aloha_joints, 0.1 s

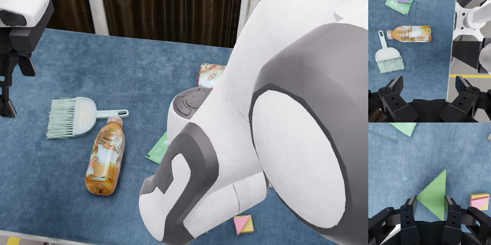R joints 32 3 4 -164 -2 167 -17, 283 -41 42, 0 -1 -100, 18 -98 1, 44. L joints 1 -40 0 -154 -1 112 44, 321 254 296, -4 -2 -100, -100 -5 4, 85. Camera -90 -79 820, 60 10 -80, 16 -99 0
[0.014, -0.701, 0.007, -2.695, -0.015, 1.950, 0.766, 1.00, 0.567, 0.058, 0.062, -2.859, -0.039, 2.907, -0.296, 0.52]

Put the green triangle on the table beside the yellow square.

[0.014, -0.701, 0.007, -2.695, -0.015, 1.950, 0.766, 1.00, 0.563, 0.114, 0.074, -2.848, -0.037, 2.956, -0.334, 0.05]
